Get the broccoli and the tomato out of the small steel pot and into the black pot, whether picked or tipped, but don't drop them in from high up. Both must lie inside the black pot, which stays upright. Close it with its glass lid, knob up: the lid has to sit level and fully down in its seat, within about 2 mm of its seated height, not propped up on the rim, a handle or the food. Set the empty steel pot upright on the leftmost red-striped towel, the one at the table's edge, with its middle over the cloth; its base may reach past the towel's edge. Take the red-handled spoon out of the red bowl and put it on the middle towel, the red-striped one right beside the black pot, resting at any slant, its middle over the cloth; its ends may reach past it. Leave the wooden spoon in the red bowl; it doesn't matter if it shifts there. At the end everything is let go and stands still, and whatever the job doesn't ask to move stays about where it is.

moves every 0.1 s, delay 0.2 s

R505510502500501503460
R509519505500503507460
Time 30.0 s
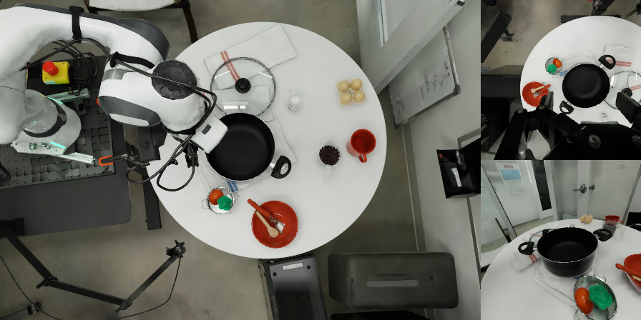C580 R471733300495600493485507599084e357651327

R517536508501505513460
R525548512501508517460
R531556512502509520462
R535561510501509522471
R533562502501509521480
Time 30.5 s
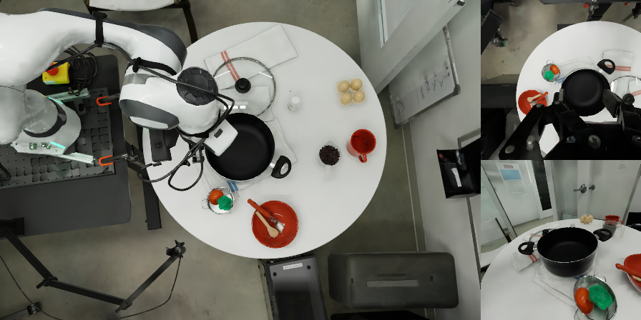C580 R473743301485599494488504599050e367652327

R531561495501509519489
R526559485501508517500
R521557476501507514500
R517554469501507512500
R514553465502506511500
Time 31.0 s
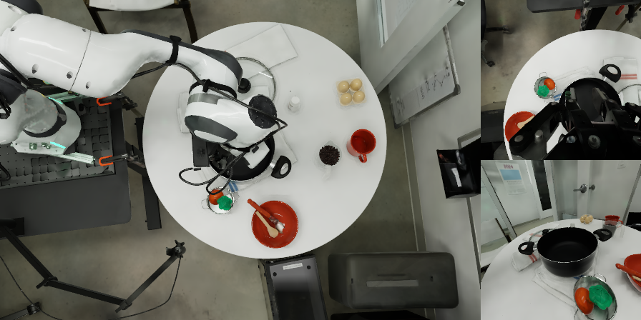C580 R481768301462592497496502600026e396663327

R512552464502505510500
R512552464503504510500
R511552464502503510500
R512553465502503509500
R512554465502503509500
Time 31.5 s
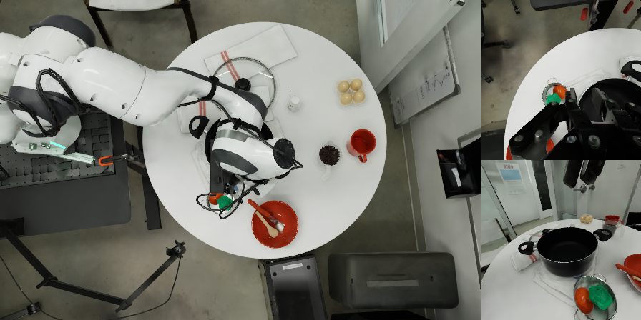C580 R484789287451587500503502600026e413678322

R512555465503503509500
R513555464503503509500
R513556463503503509500
R513550467502503508500
R513545471502503507500
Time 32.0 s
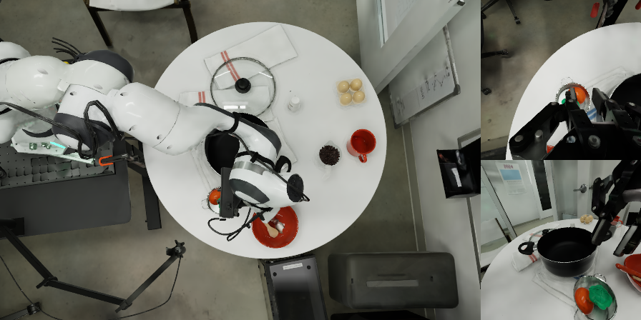C580 R485810274442581503507501600026e425699314

R513536477502502505500
R513529481502501504500
R512518489
R510510494
R508503499
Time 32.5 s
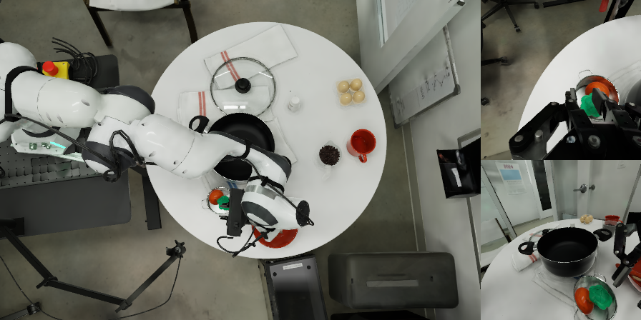C580 R486825264435576506511501599026e430724306

R507498501
R505496502
R503496501
R502498500
hold
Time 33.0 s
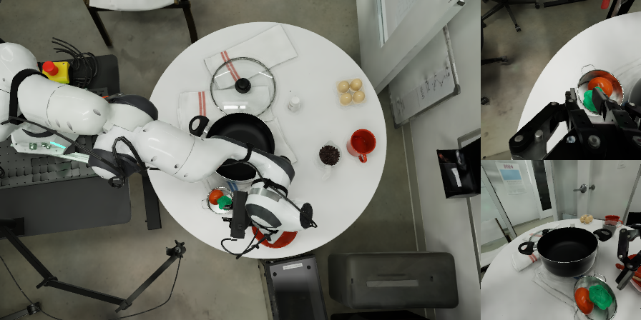C580 R488827263435575506511501599026e430734304

hold
R491511500
R482521501
R482521501
R479522503
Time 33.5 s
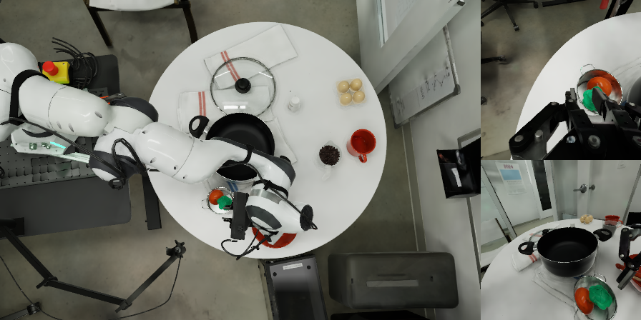C580 R487828263435576508511499599026e430736304

R480517504
R482512505
R486509506
R489508505
R492507505
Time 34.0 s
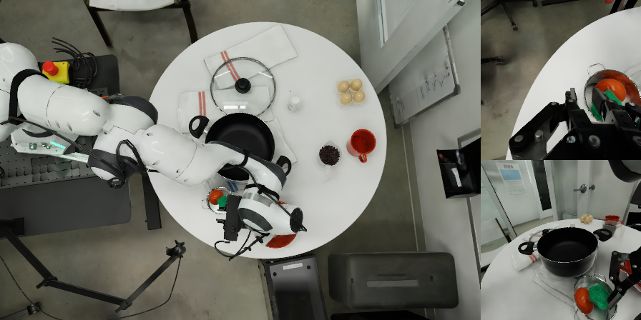C580 R482838262434575508511499599026e430734304

R494507505
R496507504
R497507504
R498509504
R498511504
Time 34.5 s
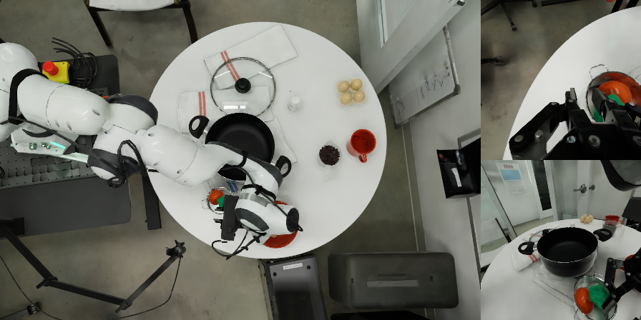C580 R480841263434575508511499599026e430733304

R498510504
R499508503
R500506503
R500504503
R501503503
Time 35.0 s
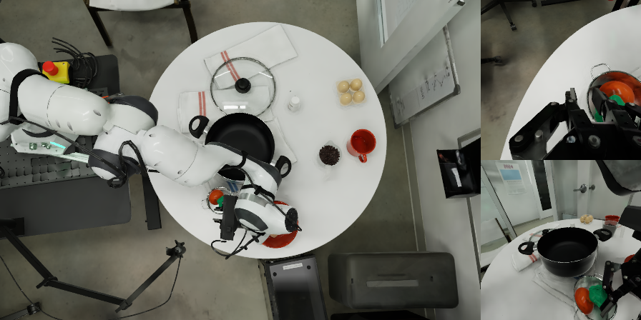C580 R479843263434574508511499599026e430734304

R501503503
R499502504
R496501504
R495499503
R494498502
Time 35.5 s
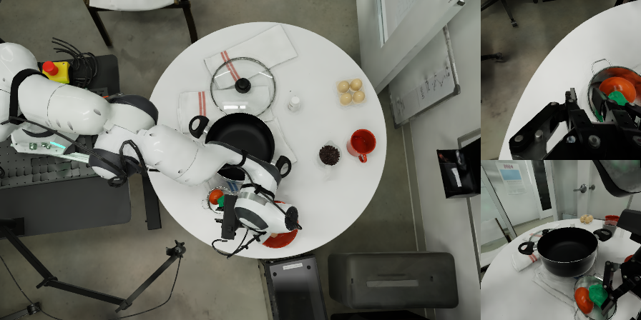C580 R481844263435576507510499599026e430734305

R495497501
R497498500
R499498499
hold
hold
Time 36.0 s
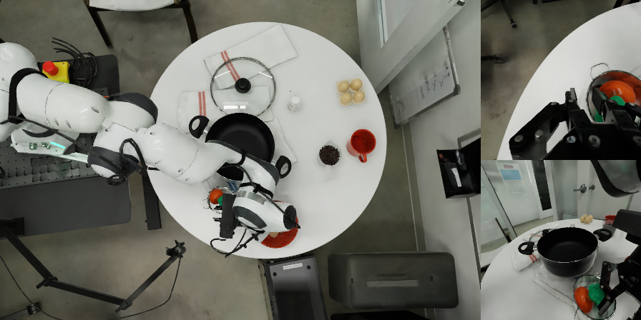C580 R479844264435576507510499599026e430732305

hold
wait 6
R501501500500500501475
R501501501500500501475
R502501502500500501477
R502500502500500501486
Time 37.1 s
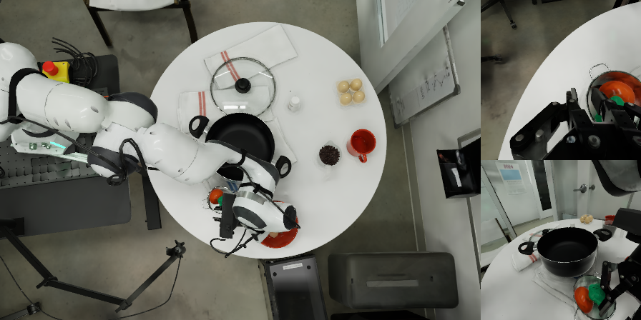C580 R479844264435576507511500599019e430731305

R501500502500500501494
R501500502
R501498502
R501496502
R500484502
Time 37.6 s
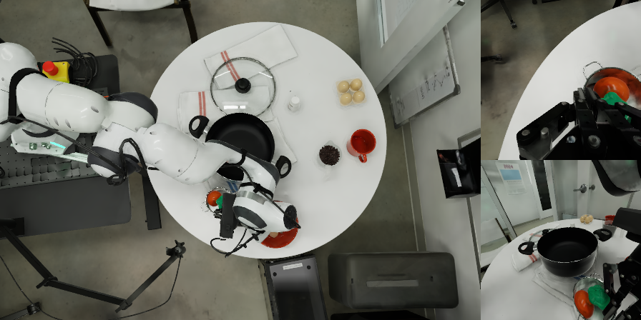C580 R480843264435576507511500599004e430731305

R500472502
R499457502
R497444502
R494452502
R491465503
R489480503
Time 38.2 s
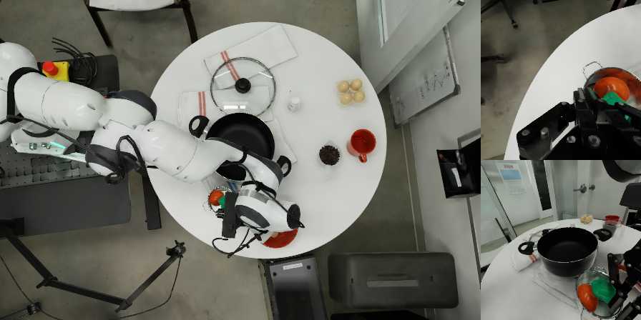C580 R482836264436577507511500599004e430727306

R487489503501499503496
R488493503501499503496
R491493502
R495493501
R498494500
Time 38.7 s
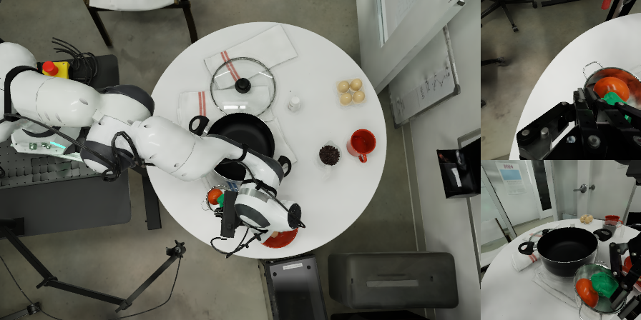C580 R481831264435576507512500599004e430722306

R500496500
hold
hold
R501502499
R501502499
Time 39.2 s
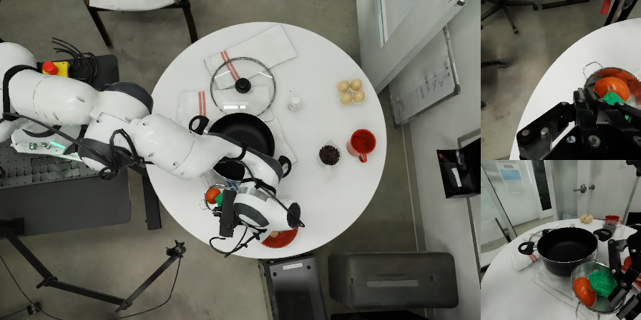C580 R480828265435575507511500599004e430719307

R501502499
R501502499
R501502499
R501502499
R501502499
R501502499
R502481502492496500496
R502460506485492501496
R503442513479489501496
R504431522476487499496
R504437535476487498496
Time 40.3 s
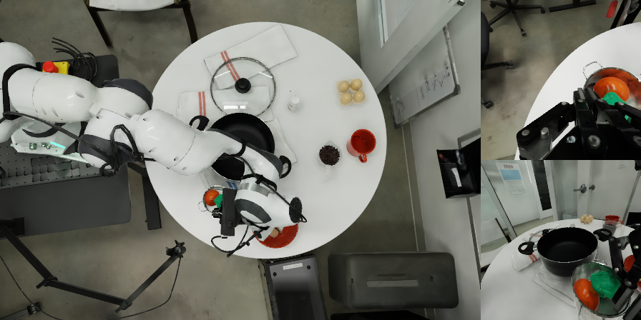C580 R480824263433574499506507600004e430716311

R501447544476487498496
R498467548479489498496
R498483549482490498496
R499494546484491497496
R499500530488494497496
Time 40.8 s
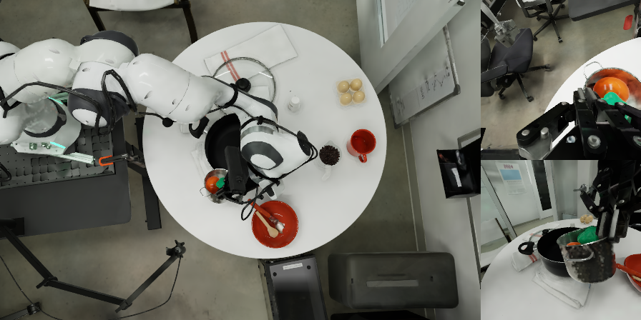C580 R484803277434567466488535593004e428699329

R501500529489494497496
R503499531488494496496
R506497538487494496496
R505498533490495497496
R505498537489494498496
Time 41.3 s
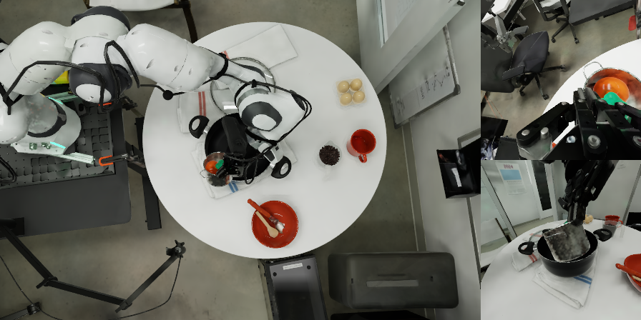C580 R484802292437560450479549585004e426697342

R505498537487494499496
R506499541485493499496
R505501531488495499496
R507508530485493499496
R509514528481491499496
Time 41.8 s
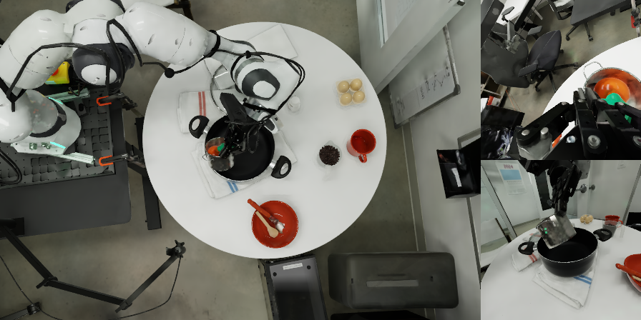C580 R486800306443553437472559575004e425698352

R509523524477489499496
R509531523475487499496
R509536519474488497496
R509536514474490495496
R510529508477495488496
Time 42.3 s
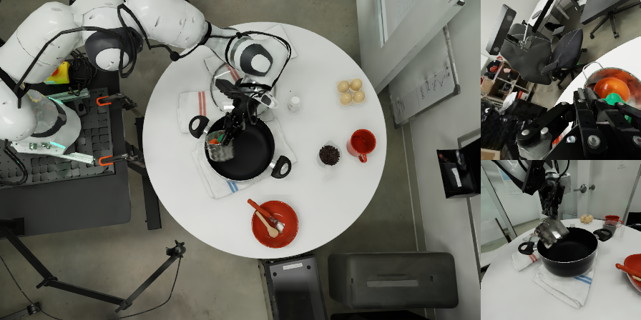C580 R487806316452536420462574556004e425708363

R510522503481500481496
R510515501484503476496
R508510500487505474496
R506509501488506473496
R503512503489507473496
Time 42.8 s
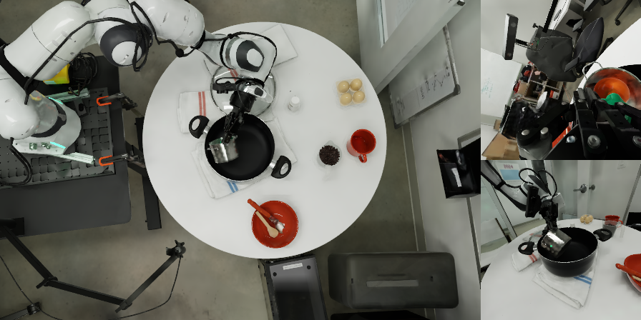C580 R488816318461520410473591533004e425723370

R501517505490507473496
R500521506490507473496
R501524505490507473496
R501526505489507473496
R502523504489506473496
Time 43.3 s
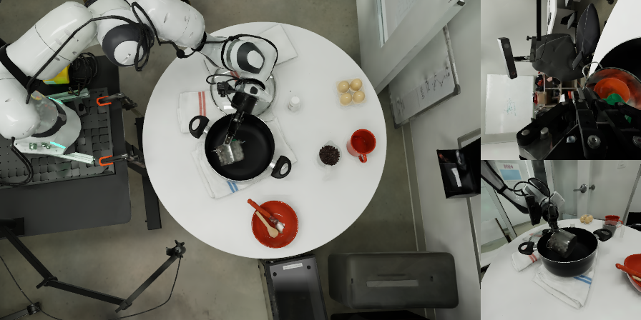C580 R489818318461520410505598519004e424727372

R502520504489506473496
R502513504490506473496
R502506505490506472496
R501501505491507472496
R501500505491507472496
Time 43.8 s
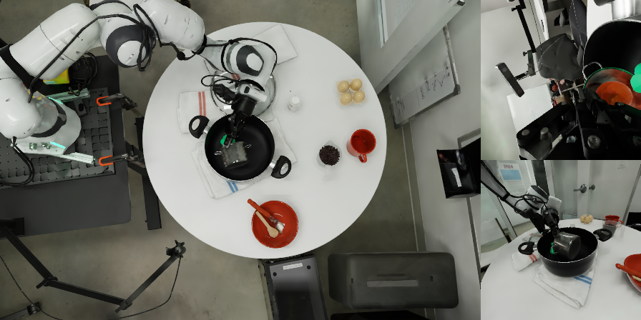C580 R489823318461519410536593503004e424733373

R500499504491507473496
R499500503491506473496
R498499503490506473496
R497499502490506473496
R496501502490506473496
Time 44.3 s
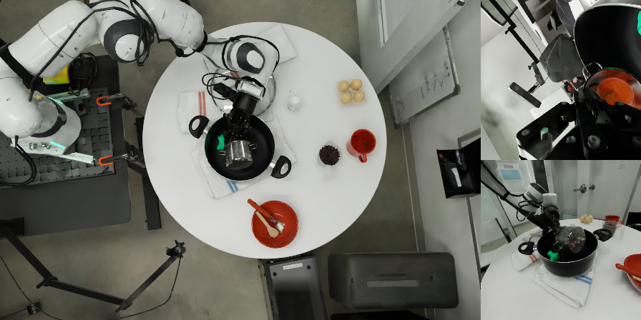C580 R490819318461519410564576488004e423733375

R495503501490506473496
R495506501490506473496
R496508501491506473496
R497509500494504481496
R497510500497503488496
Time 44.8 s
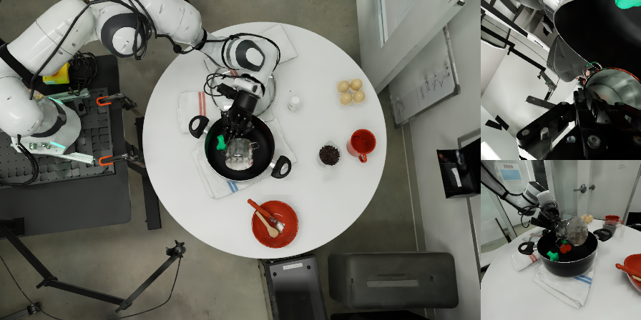C580 R490817319461519410583549474004e421733377

R498510500500501493496
R498510500501501496496
R498510501501501497496
R498510501502501497496
R499509501
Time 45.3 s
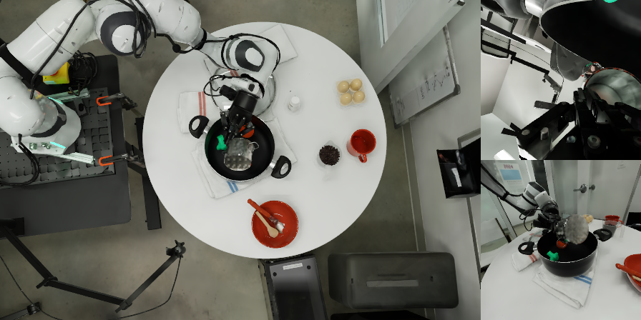C580 R489817319460518410587538469004e421734378

R500506500
R500503500
hold
hold
hold
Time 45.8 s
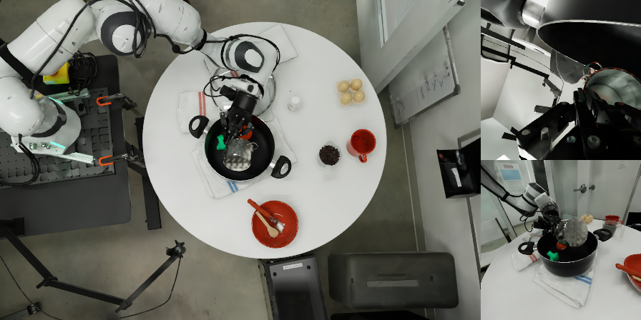C580 R489819319460520411588536469004e421734378

hold
hold
hold
hold
hold
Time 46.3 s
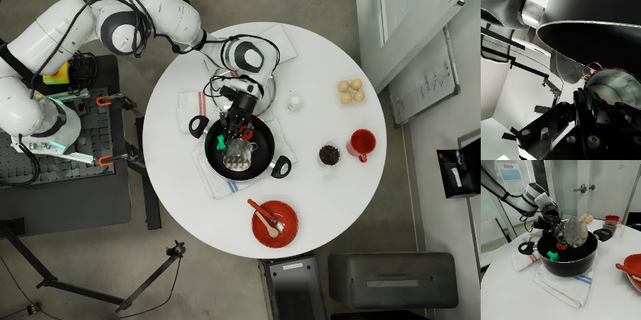C580 R489819319460520411588536469004e421734378

hold
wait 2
R500489500505500499496
R500479501510501497496
R499465502517502496496
R497454505523503495496
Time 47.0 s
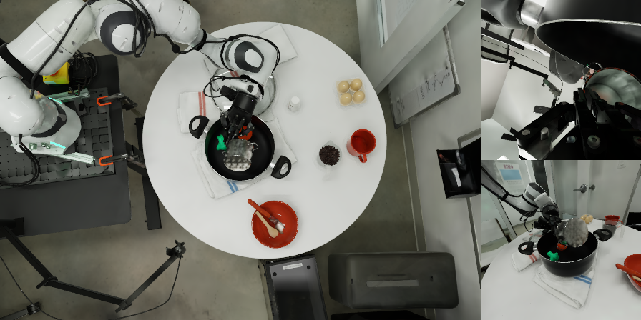C580 R490819318461522411588536470004e420732378

R496453511527503495496
R494457517529503495496
R495470527530503495496
R497482535529502495496
R501495544528501495496
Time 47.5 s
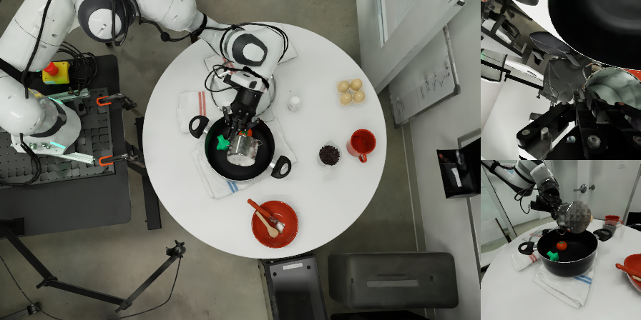C580 R493805321462546420591534476004e417710377

R505503551528501495496
R508508555528501495496
R512509556528501495496
R515509555528501495496
R516507554527501495496
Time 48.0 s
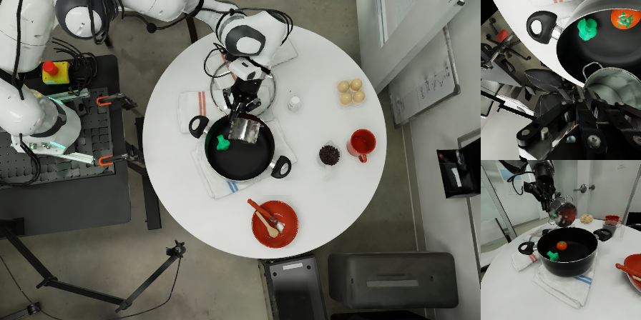C580 R494804337465573441594532485004e414695373

R517506554527501494496
R517505555527501494496
R517505556528501494496
R517505555528501494496
R517505555528501494496
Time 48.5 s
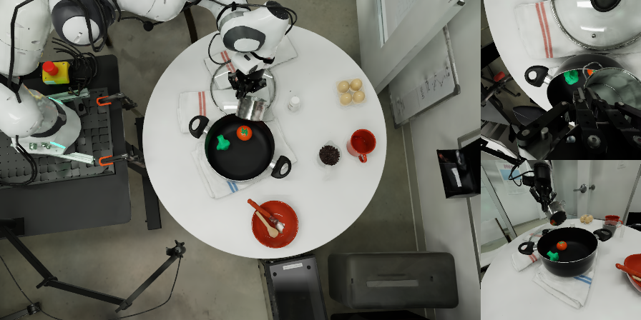C580 R500808357472590468596527492004e414691368

R516504554527501494496
R516504555527501494496
R516503555527500494496
R516503555527500493496
R517503555527500493496
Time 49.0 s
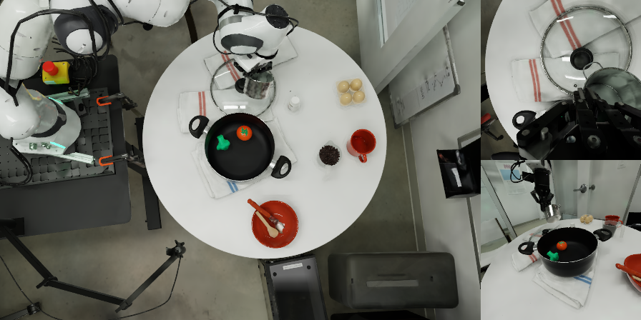C580 R506812378480598500598520497004e415690363

R517503554527501493496
R518503554527501493496
R519505554526501493496
R521507554526501493496
R522512553526501492496
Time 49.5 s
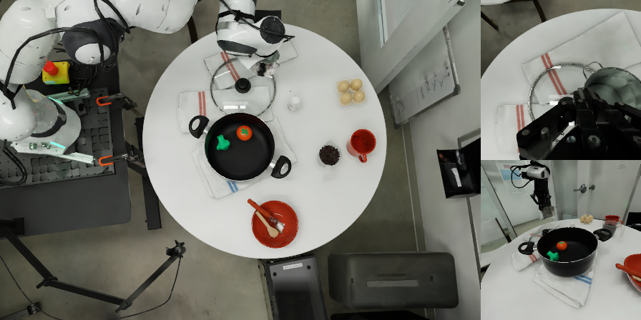C580 R511814399489594532599512499004e418691359

R524515554526501492496
R525527546523501493496
R525538540520501494496
R523545526514500495496
R522548516509500496496
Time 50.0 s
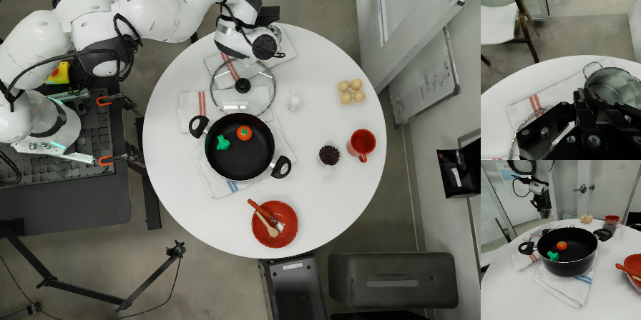C580 R514820417497582557600504500004e423698356

R521541510506500497496
R520532508505501497496
R519522508505501497496
R518516507505501497496
R517511506505501498496
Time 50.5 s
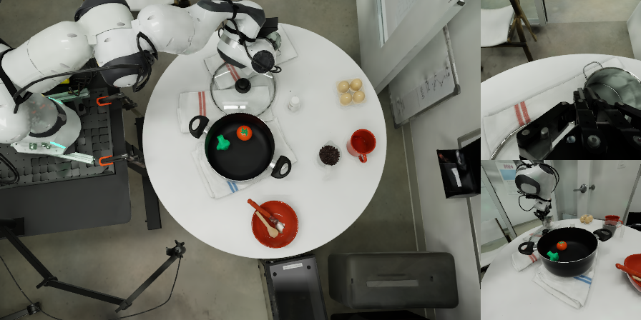C580 R515837421498579562600503500004e428712356

R516509506505501498496
R516507505505501498496
R515505505505500498496
R514503504504500498496
R512503503504500498496
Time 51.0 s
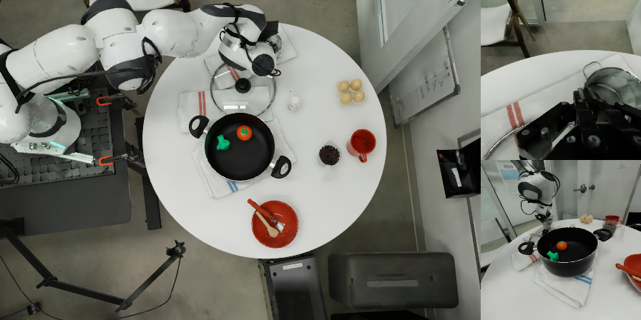C580 R516842421498578563600502500004e429717356

R511502503504500498496
R510502503504500499496
R510502503504501499496
R510502503504501499496
R509502502503500499496
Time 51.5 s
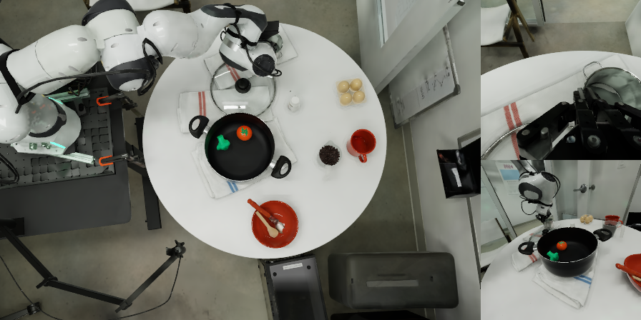C580 R517842422499578563600501500004e430718356

R507502501
R504501501
hold
R498501501
R497501500
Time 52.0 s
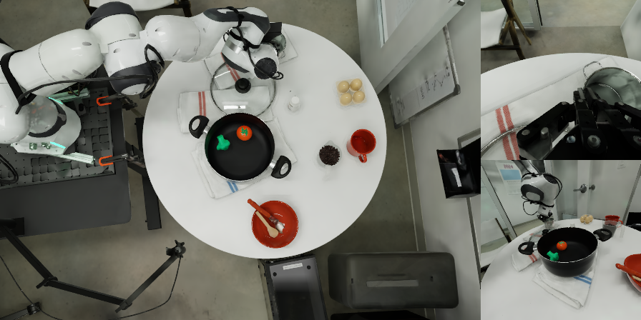C580 R520842422501576565600500499004e431720355

R497501500
R497501500
R497501499
R497501499
R497501499
R497501499
R497501499
R497501499
R498501499499500500522
R498501499499500500522
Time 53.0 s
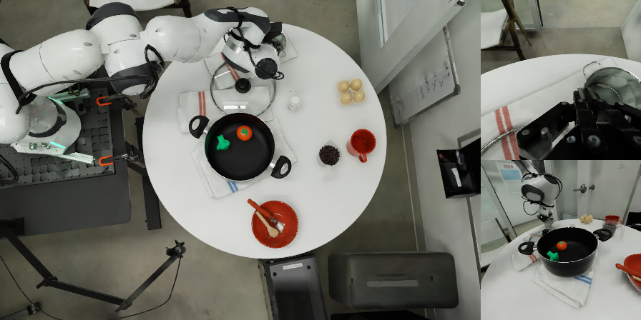C580 R520842423500575566600500499004e431721355

R498500499499500500520
R500497498499500500512
R502481496
R503469494
R500456487497501500540
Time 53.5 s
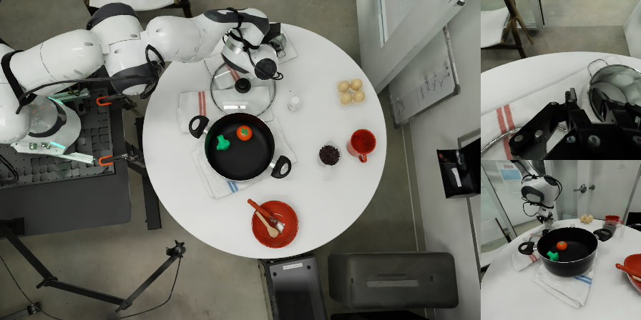C580 R519844422499576565600501500026e430721355

R495447480495501500540
R487452469489502501540
R480459462485503502533
R474473457480503503525
R471483455477504502517
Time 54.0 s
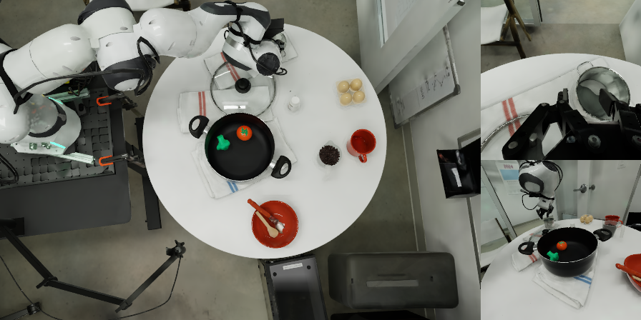C580 R521833417501579561600499500049e428711355

R470490454476505501508
R472493454476505500500
R474494454476505499500
R475494454476505499500
R477494455476505498500
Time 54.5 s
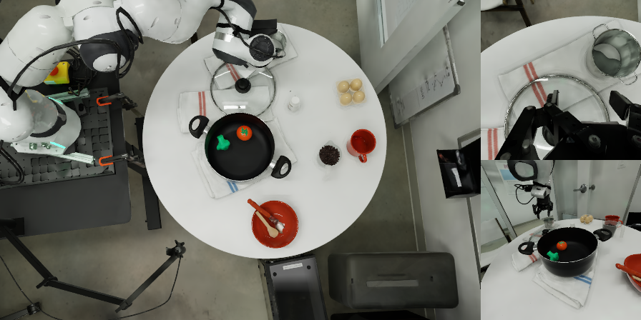C580 R513829401498593537600502499070e422698360

R477493456476505498500
R480493463479504498500
R482493469482504497500
R488494482489503497500
R493494491495502497500
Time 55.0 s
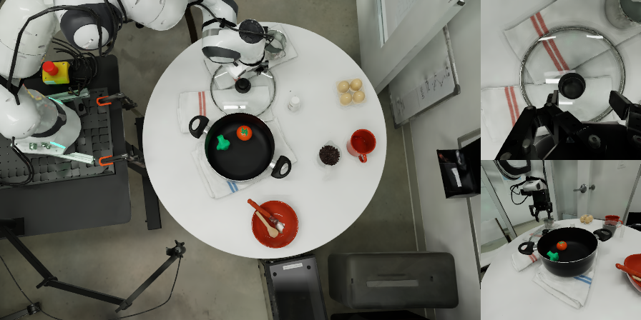C580 R505829383498600506600503495070e415692368

R497494498499501497500
R499494500501501497500
R500494502501501497500
R500494503501501497500
R499494504
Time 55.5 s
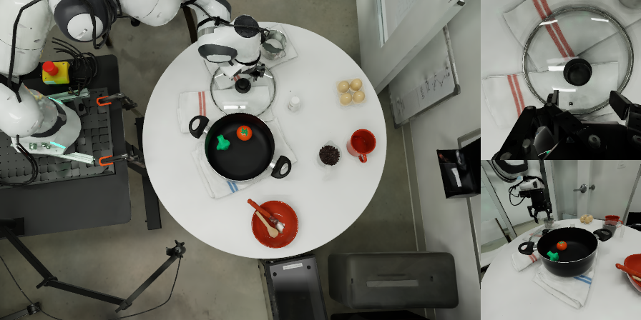C580 R503829379498600498600502494070e412691371

R498496505
R498498505
R499500503
hold
R501502500
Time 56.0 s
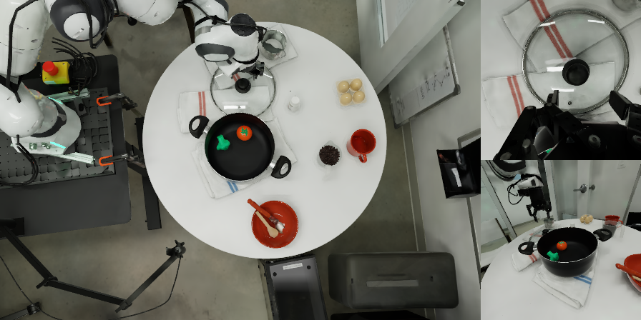C580 R503827380500600499600500493070e411689371

R501502499
R502502500
R502502500
R502501500
R502501500
R502501500
R502501500
R502501500
R502512501
R502524503
R502536504
R503545504
R504545503
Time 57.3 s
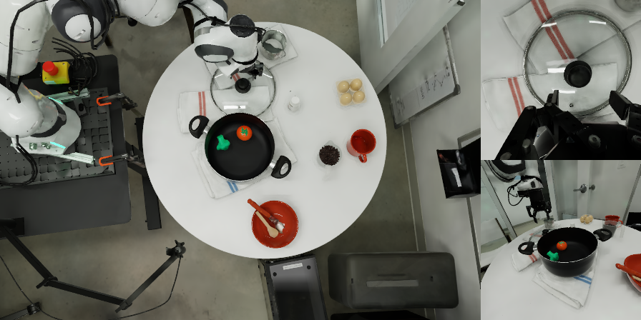C580 R502830380500600499600500493070e412691371

R506541503
R507533503
R507526504
R507520504
R506517504
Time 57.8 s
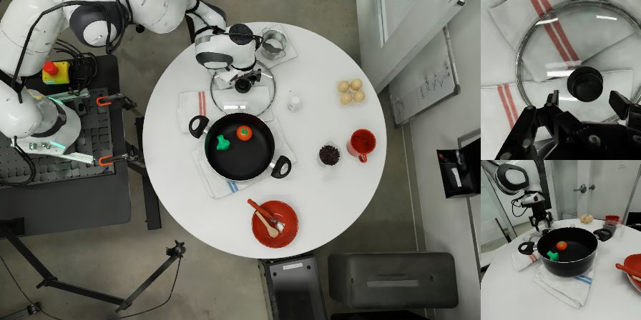C580 R501843380500600498600500494070e416699372

R505514504
R505512503
R504509503
R504507503
R504505503
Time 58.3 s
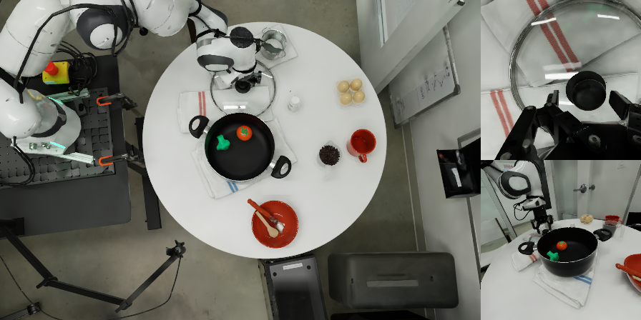C580 R502848381500600498600500494070e418703372

R504505503
R503504503
R503505503
R502504502
R502503501
